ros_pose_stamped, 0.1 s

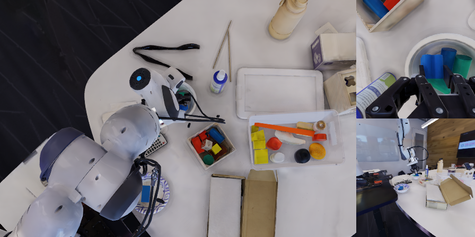R 613 147 83, 26 -22 -94, -70 62 -34, 35. Camera 404 -88 1428, 12 14 -98, 76 -64 0
pose: {position: {x: 0.6127, y: 0.1474, z: 0.0831}, orientation: {x: -0.406, y: 0.897, z: -0.158, w: 0.074}}
gripper: {position: 0.0352}

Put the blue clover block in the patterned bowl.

pose: {position: {x: 0.5936, y: 0.1419, z: 0.1419}, orientation: {x: -0.371, y: 0.915, z: -0.147, w: 0.057}}
gripper: {position: 0.0000}
